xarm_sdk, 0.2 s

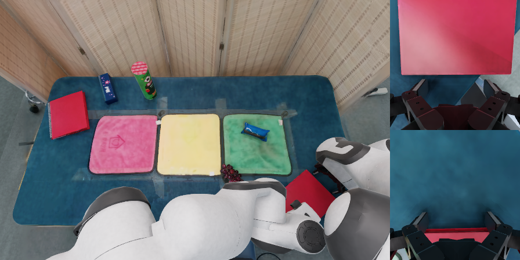R 408 -539 4, -8 9 -99, -77 -64 1, 85. L 242 -337 8, 8 -10 -99, -77 -64 0, 85. Camera 231 -57 881, 40 6 -91, 5 -100 -4
right.set_servo_cartesian([408.0, -539.1, 4.2, 179.6, 7.1, -50.4])
right.set_gripper_position(849)
left.set_servo_cartesian([242.4, -337.0, 8.0, 179.9, -7.4, -50.1])
left.set_gripper_position(850)

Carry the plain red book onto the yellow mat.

right.set_servo_cartesian([400.8, -529.9, 5.9, 179.9, 6.9, -50.4])
left.set_servo_cartesian([249.5, -346.4, 7.0, 179.9, -7.3, -50.2])
